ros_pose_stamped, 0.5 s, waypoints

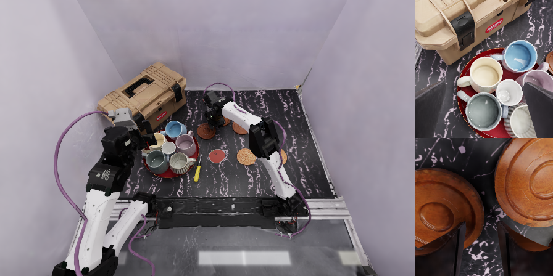R 441 0 27, 34 16 -93, 41 -91 -1, 39. L 235 304 287, 92 15 -36, 18 -98 5, 92. Camera -126 23 852, 51 2 -86, 0 -100 -3
right_pose: {position: {x: 0.4415, y: 0.0005, z: 0.0266}, orientation: {x: -0.959, y: -0.206, z: -0.187, w: 0.045}}
right_gripper: {position: 0.0389}
left_pose: {position: {x: 0.2349, y: 0.3044, z: 0.2866}, orientation: {x: -0.820, y: -0.089, z: -0.564, w: 0.028}}
left_gripper: {position: 0.0916}

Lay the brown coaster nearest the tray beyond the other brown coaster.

right_pose: {position: {x: 0.4422, y: 0.0041, z: 0.0226}, orientation: {x: -0.958, y: -0.209, z: -0.192, w: 0.041}}
right_gripper: {position: 0.0111}
left_pose: {position: {x: 0.2349, y: 0.3044, z: 0.2870}, orientation: {x: -0.820, y: -0.089, z: -0.565, w: 0.028}}
